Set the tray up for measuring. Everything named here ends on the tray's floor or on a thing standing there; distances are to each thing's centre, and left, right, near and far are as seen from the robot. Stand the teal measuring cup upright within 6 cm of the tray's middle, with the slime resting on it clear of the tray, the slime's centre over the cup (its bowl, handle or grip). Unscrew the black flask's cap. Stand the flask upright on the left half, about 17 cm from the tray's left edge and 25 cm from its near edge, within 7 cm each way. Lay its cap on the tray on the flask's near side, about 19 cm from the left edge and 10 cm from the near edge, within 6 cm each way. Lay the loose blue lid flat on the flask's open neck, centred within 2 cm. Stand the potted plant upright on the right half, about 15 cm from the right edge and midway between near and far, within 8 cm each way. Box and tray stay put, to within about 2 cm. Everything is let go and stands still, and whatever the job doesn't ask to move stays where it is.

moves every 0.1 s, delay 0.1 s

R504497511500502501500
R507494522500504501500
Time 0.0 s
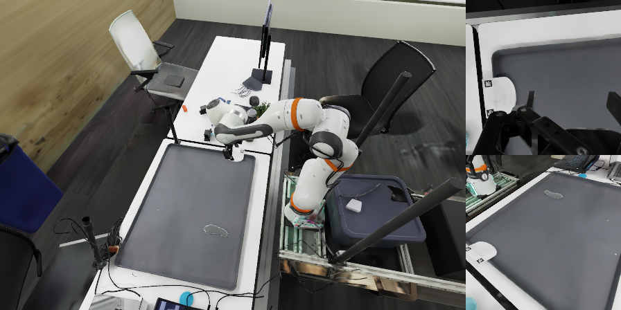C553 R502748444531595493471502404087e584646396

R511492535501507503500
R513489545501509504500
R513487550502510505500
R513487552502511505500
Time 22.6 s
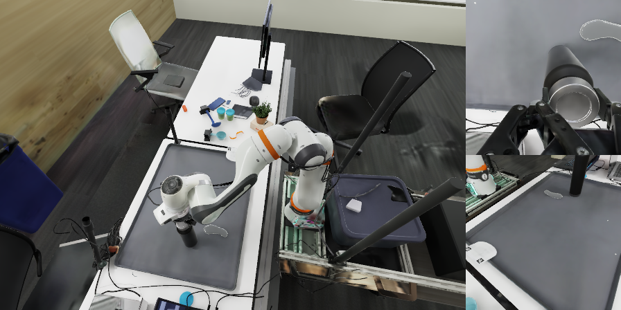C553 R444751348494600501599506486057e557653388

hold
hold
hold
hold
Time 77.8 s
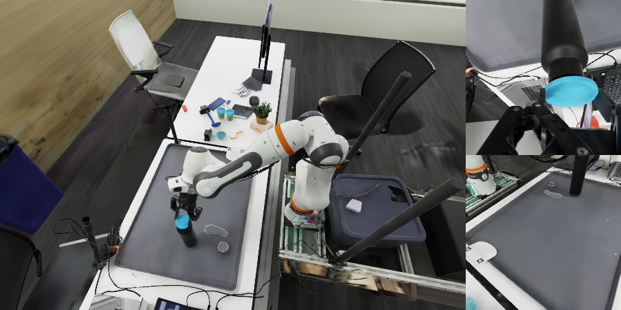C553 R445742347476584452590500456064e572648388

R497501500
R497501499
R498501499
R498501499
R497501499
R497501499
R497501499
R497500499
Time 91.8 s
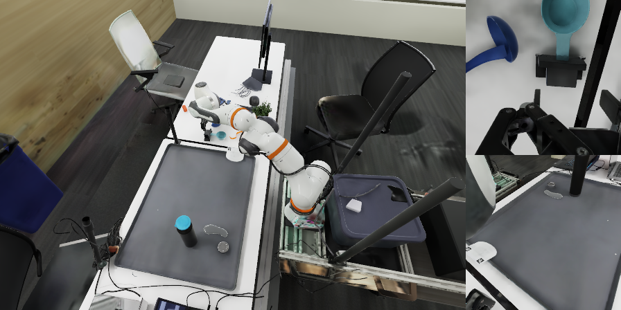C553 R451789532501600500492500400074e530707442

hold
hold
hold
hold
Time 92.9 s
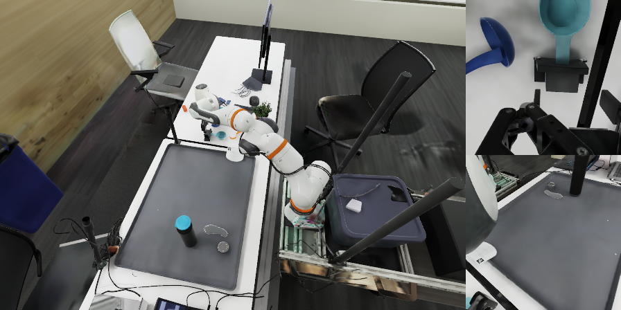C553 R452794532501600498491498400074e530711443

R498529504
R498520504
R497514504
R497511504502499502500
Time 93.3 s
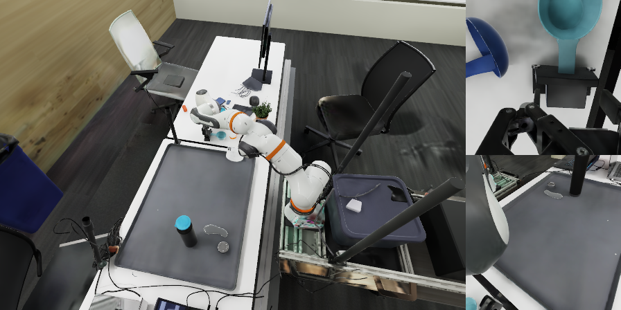C553 R452803532503600498491498400074e529715444

R496510504502499502500
R496511504502499502500
R496510504502499502500
R496511504502499502500
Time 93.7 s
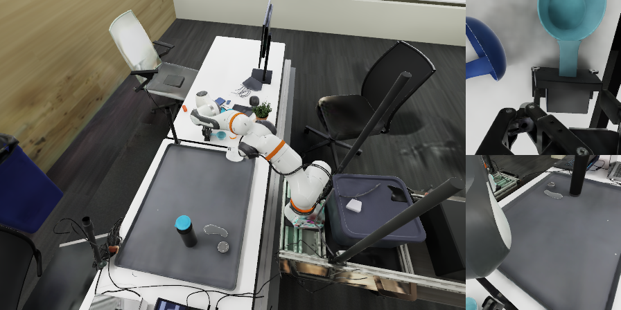C553 R452806532503600498491499400074e529716444

R496511505502499502500
R496508505502499503500
R496505505502499503500
R496503505502499503500
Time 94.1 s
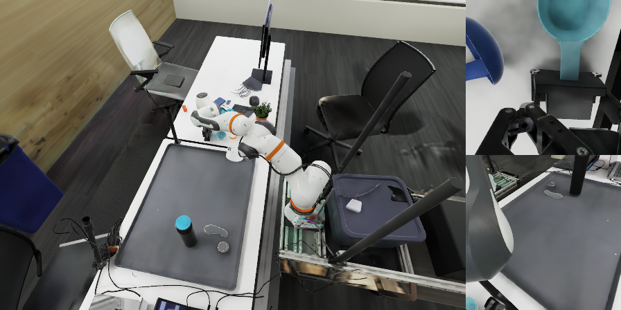C553 R452808532503600499491499400074e529717444

R496501504
R497501504
R497502503
R498502502
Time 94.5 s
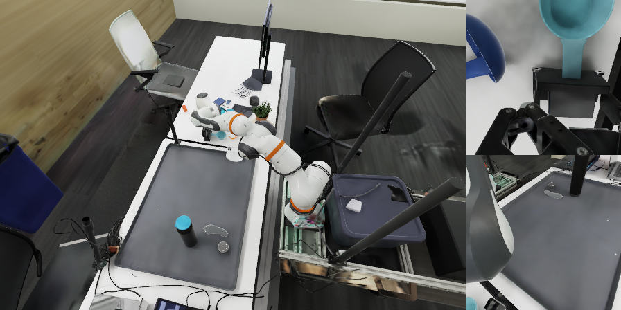C553 R452808533502600500491500400074e529717444

R500502501
hold
hold
hold
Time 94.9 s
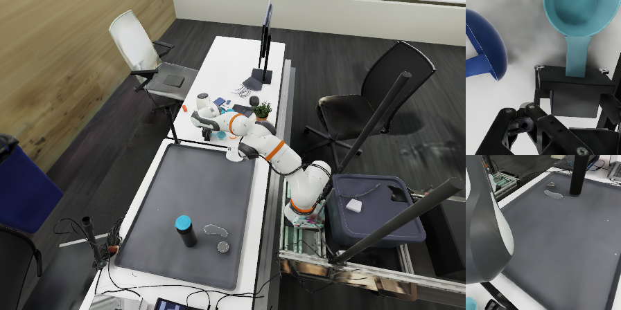C553 R451809533500600500492500400074e529717444

R501498499
R500498499
R500498499
R500498499
R500498499
R500498499
R500498499
R501498498
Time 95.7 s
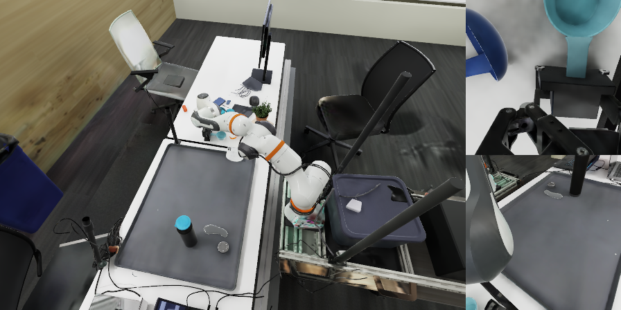C553 R451809534500600500492500400074e529717444

R501499498
R501500498
hold
R501501499500500499460
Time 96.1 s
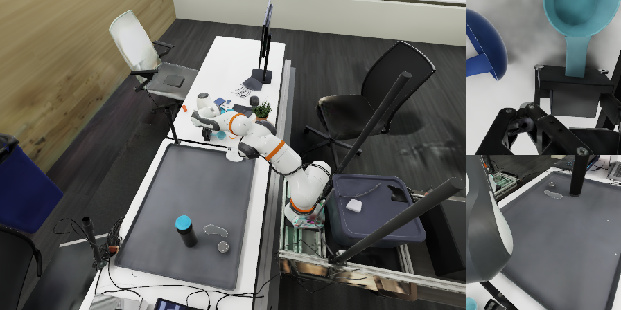C553 R451809533500600500492500400074e529717444

R501500500500500499460
R500500500500500499460
R500500500500500499460
R500500500500500499460
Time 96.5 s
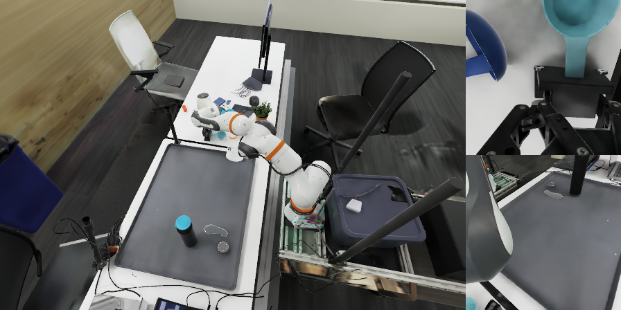C553 R451809533500600500492500400051e529716444

R501500500500500499460
R501500500500500499460
R501500501500500499460
hold
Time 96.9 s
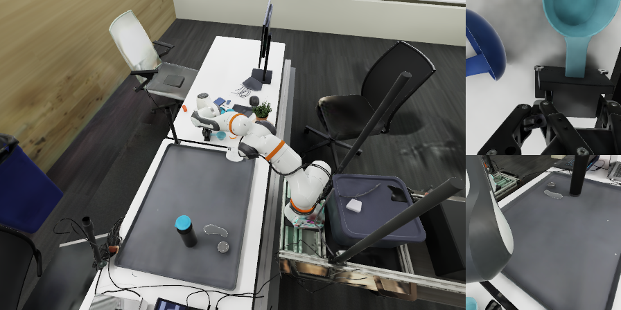C553 R451809533500600500492500400050e529716444

hold
hold
R500500503
R500500503
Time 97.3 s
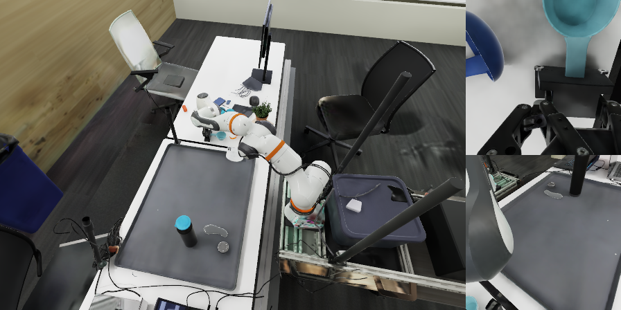C553 R451808532501600499492499400050e529716444

R500501503
R500501503
R500502503
R500502502
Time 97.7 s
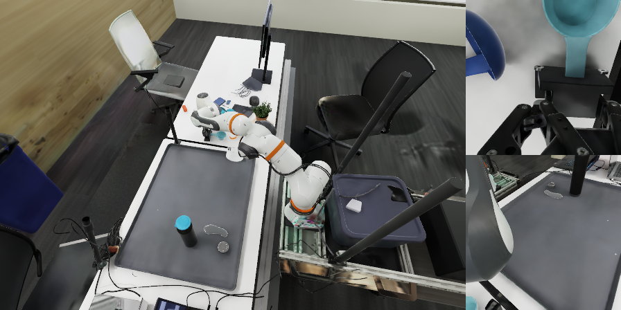C553 R451808533501600499492500400050e529717444

R500502501
hold
hold
hold
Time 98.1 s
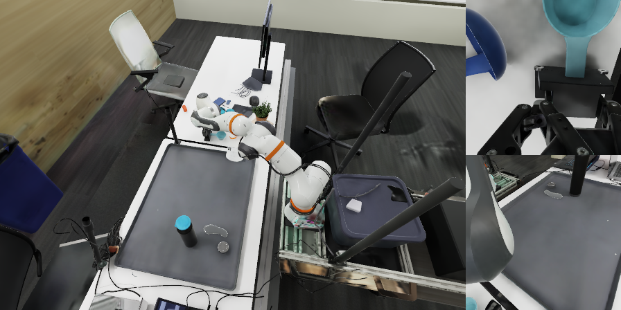C553 R451809533501600500492500400050e529717444

R500488500
R500476500
R501460496
R503448491
R509444470
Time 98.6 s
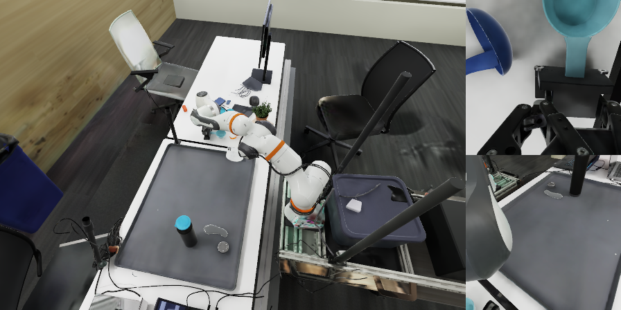C553 R451806534501600501492501400050e529717444

R514445450
R519457436
R521467430498499500490
R524476430498498500490
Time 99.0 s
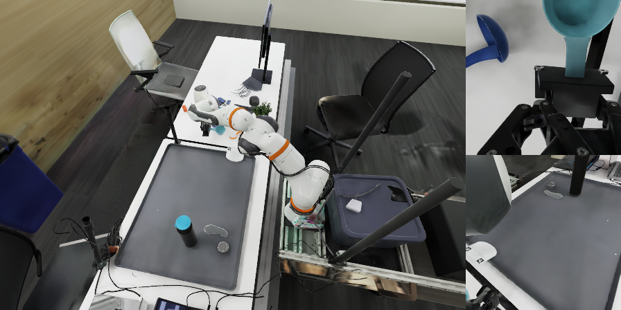C553 R451789527501600502492502400050e529700437

R524486444
R523490446
R520491445499498502490
R517490441499497502490
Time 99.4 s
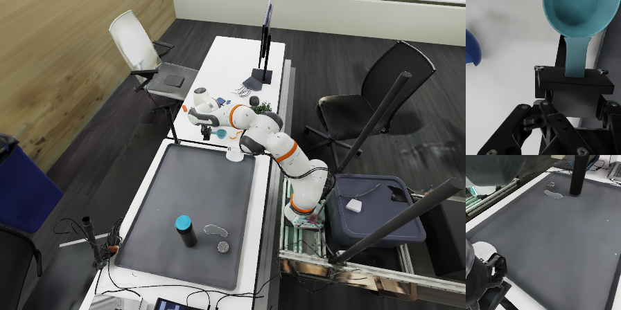C553 R454785514502600501494501400050e530685427

R514491450499498502490
R511491448499498502490
R510493446500497502490
R508495442500497502490
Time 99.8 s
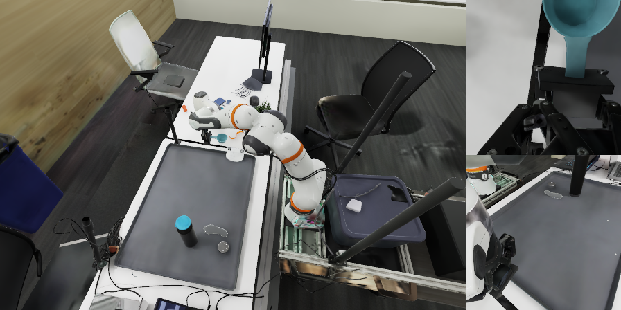C553 R455783502502600500496500400050e533677420

R508496451500497502490
R505498450500497502490
R504499449500497502490
R502500445500497502490
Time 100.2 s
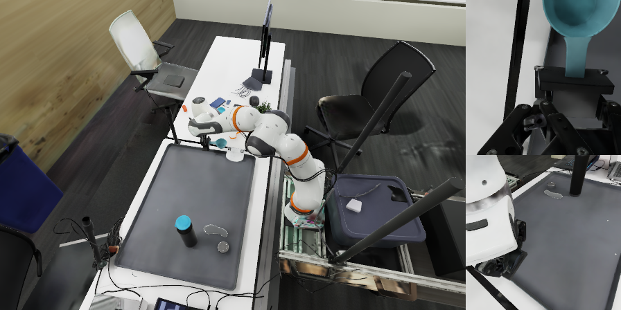C553 R454783490502600500499500400050e535672415

R503500454500497502490
R501499452500497502490
R500500450500496502490
R498500445500496503490
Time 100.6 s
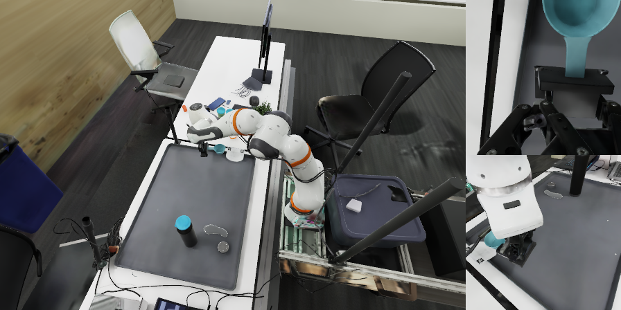C553 R452783479503600500502500400050e536669410

R500500454500497503490
R500500452500497503490
R500500451500496502490
R498501445500496502490
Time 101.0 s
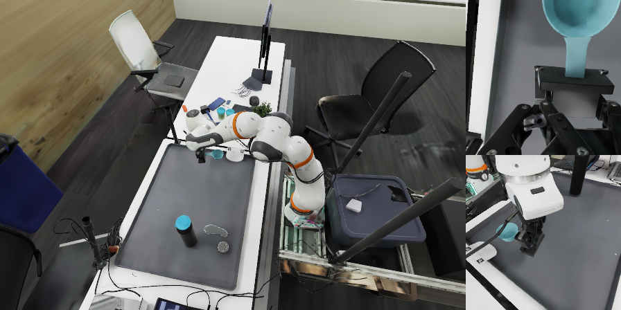C553 R449784469503600500504500400050e537667407

R499500454500496502490
R498500452500496503490
R498500451500496503490
R498501447499496503490
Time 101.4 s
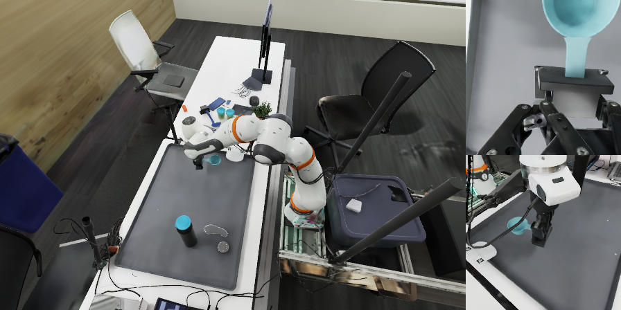C553 R446785458503600501508500400050e537666403

R500500455499497502490
R500500454499496502490
R499501453500496502490
R497501448500496503490
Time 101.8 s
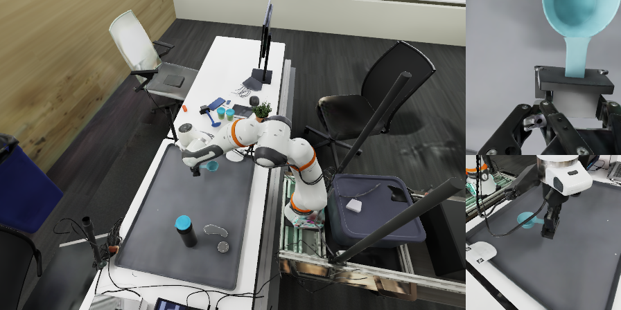C553 R442786445503600500511500401050e537665399

R500501456500497503490
R500501454499496503490
R500502453499496502490
R498503449499496502490
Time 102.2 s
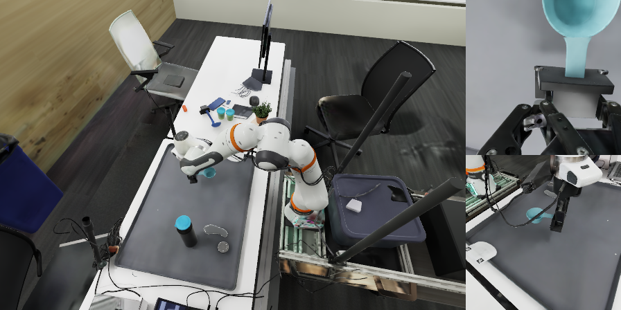C553 R439788434502600501514500401050e537665396

R500502458500497502490
R499504457500497502490
R498507456500497502490
R496510452500496502490
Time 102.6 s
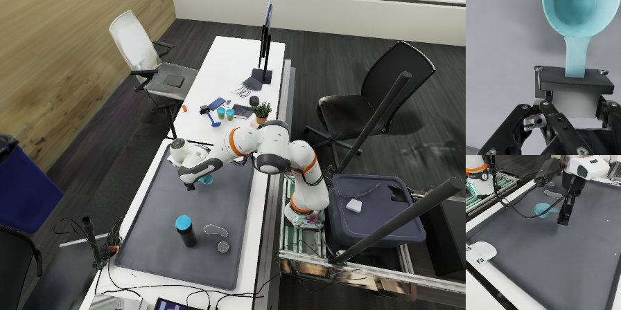C553 R436788423502600500516500401050e536665393

R498510461500497502490
R497514460500497502490
R495518460500497502490
R494520458500497502490
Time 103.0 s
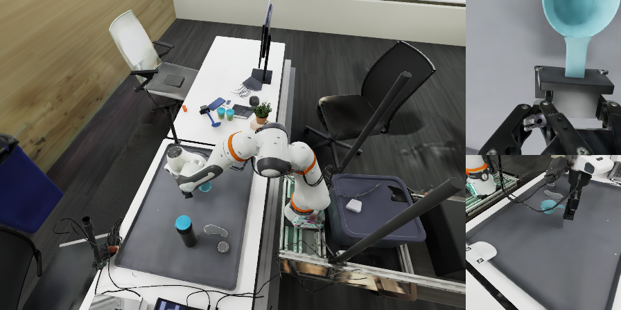C553 R434790411502600500519500402050e535666390

R495516466
R495518471
R496518477
R496519480500498502490
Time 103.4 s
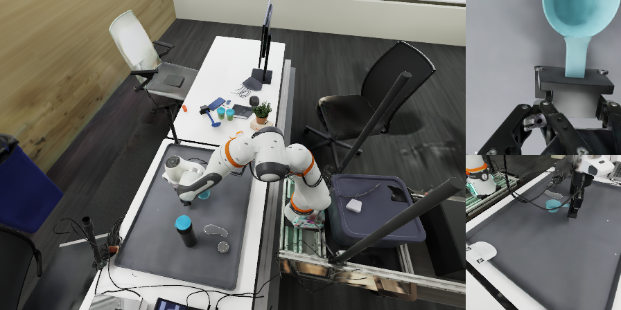C553 R432795402502600501521500402050e533669387

R497515483
R498515486
R499513488
R500513490
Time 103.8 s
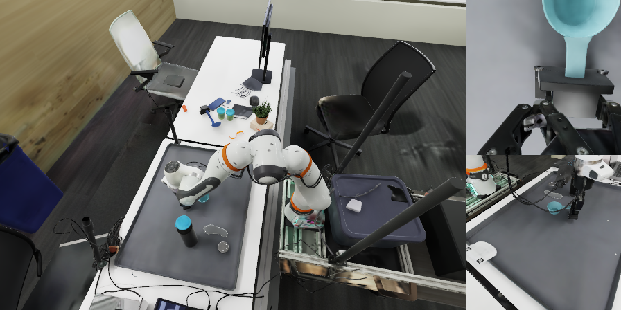C553 R431800400502600501522501402050e531671386

R500511490
R500511490
R501510490
R501509490
